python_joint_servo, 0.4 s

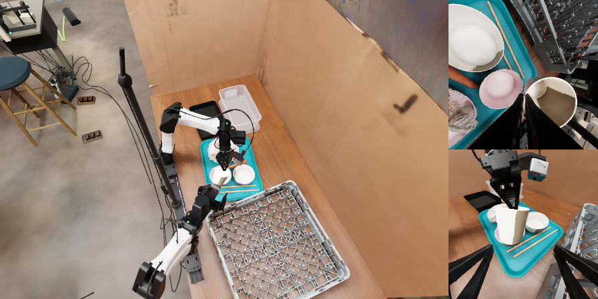R joints 44 34 11 -2 0 1, 200 -61 165, 67 64 -39, 69 -72 1, 89. L joints -21 101 80 -66 31 15, 273 44 157, -18 -50 -85, -56 -66 50, 6. Camera 91 -505 1277, 16 50 -85, 95 -31 0
right.servo_j([0.769, 0.591, 0.186, -0.030, 0.001, 0.011])
right.gripper.move(0.089)
left.servo_j([-0.373, 1.764, 1.389, -1.159, 0.544, 0.254])
left.gripper.move(0.006)

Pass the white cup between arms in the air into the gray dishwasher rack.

right.servo_j([0.792, 0.621, 0.232, -0.007, -0.018, 0.006])
left.servo_j([-0.358, 1.762, 1.417, -1.171, 0.589, 0.271])
left.gripper.move(0.000)
